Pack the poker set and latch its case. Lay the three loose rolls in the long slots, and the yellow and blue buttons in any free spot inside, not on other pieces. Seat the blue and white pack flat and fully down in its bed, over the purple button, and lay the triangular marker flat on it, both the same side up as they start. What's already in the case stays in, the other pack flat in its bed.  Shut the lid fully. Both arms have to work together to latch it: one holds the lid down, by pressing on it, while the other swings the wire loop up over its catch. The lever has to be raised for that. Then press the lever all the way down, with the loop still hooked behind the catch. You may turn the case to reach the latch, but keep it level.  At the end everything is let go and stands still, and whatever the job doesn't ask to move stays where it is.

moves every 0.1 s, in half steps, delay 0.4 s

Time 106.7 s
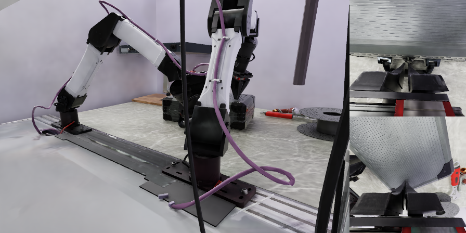C515 R559538466478592532584501554000 L523558460537556574590499456010

R500512496 L509506504
R502512495 L506506506
R500512496 L504504507
R502512495 L504504507
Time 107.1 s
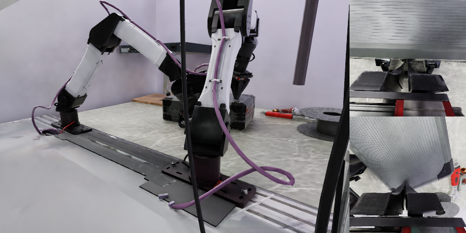C515 R559538466478592532584501554000 L524559459538558572588499453010

R502512495 L504504507
R502512495 L504504507
R500512496 L504502507
R502512495 L504502507
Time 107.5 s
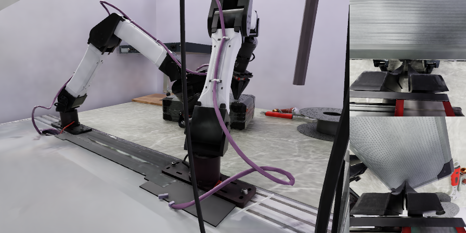C515 R559538466478592532584501554000 L524559459539559571588499452010

R502512495 L503502505
R500512496 L503502505
R502512495 L504502507
R502490495 L498488496509496495500
R500468496 L493472488514496493500
R503440492496500497514 L485456476519496490500
R504414491497500499513 L479442464526496489500
R503400485497500499540 L468428449529498487540
R502400474494498501540 L463420429529500487540
R500412466490498503539 L462414420528500485538
R495428455495500503517 L462410423527500483512
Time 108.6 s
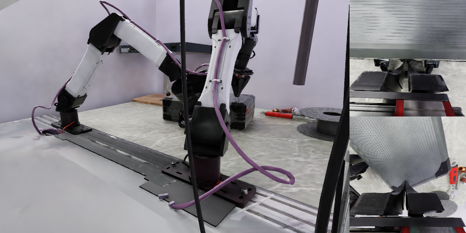C515 R560532467480592532584500554012 L524558459539555574589498454010

R492460455493502504506 L467432450521498489508
R496480462493500504500 L469460476518498495500
R499480476 L476482492514498501500
R500480482 L484488495511500503500
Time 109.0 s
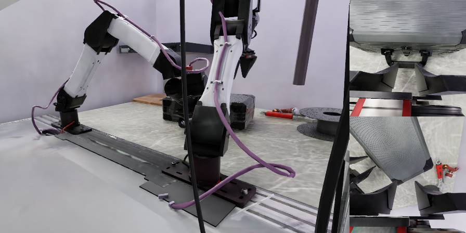C515 R560517467482591537584495554059 L520549449543545579589497454059

R501478484 L489486492510502502500
R502478487 L492484489508502503500
R503478489 L493484490507502501500
R501478493 L494490492505502502500
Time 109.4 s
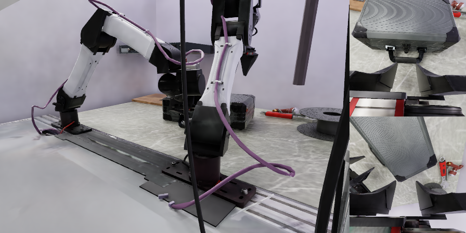C515 R559517464480592533584499554060 L518546446542541581589497455059

R497482495 L492496493
R494490494 L494500494
R494492494
R493492495
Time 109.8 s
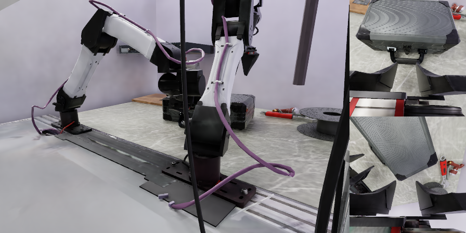C515 R560516464481592533584499554060 L517544446542538582589497455059

R493496495
R495498496
R495502496
R495504496
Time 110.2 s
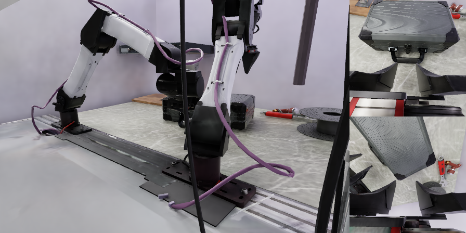C515 R560514463481592534584497554060 L517544446542538582589499455059

R495506496
R495506496
R497506495
R497506495
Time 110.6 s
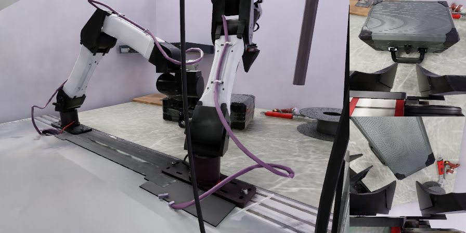C515 R560514463481592535584497554060 L517544446542538582589499455059

R495506496
R497506495
R497504495
R498504496
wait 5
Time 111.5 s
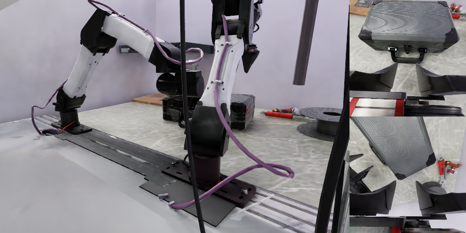C515 R560514463480592534584498554060 L517544445543538582589498455059

hold
hold
hold
hold
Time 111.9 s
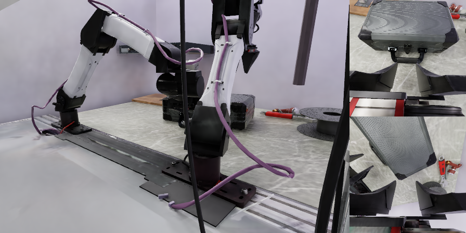C515 R560514463480592534584498554060 L517544445543538582589498455059

hold
hold
hold
hold
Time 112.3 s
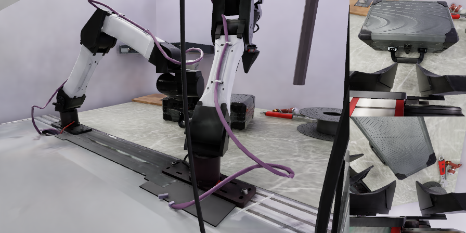C515 R560514463480592534584498554060 L517544445543538582589498455059

hold
hold
hold
hold
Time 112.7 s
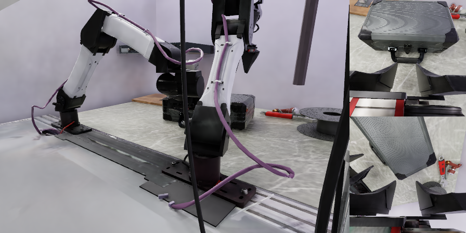C515 R560514463480592534584498554060 L517544445543538582589498455059

done
